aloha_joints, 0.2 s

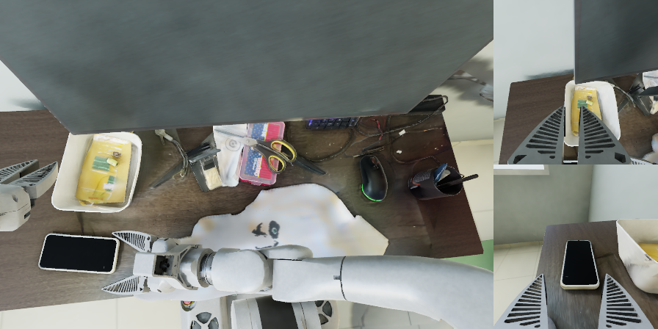R joints 3 3 -128 -69 85 8 0, 424 364 32, 15 83 -53, 98 -17 0, 101. L joints -78 83 162 -100 -95 39 1, 588 438 205, 57 -12 -81, -19 -98 1, 25. Camera 398 158 772, 28 -14 -95, -11 -99 11
[-1.367, 1.446, 2.830, -1.741, -1.659, 0.684, 0.021, 0.21, 0.047, 0.054, -2.225, -1.203, 1.482, 0.132, 0.000, 0.84]

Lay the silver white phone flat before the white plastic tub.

[-1.367, 1.446, 2.830, -1.741, -1.659, 0.684, 0.021, 0.22, 0.155, -0.041, -2.218, -1.396, 1.502, 0.117, -0.065, 0.85]
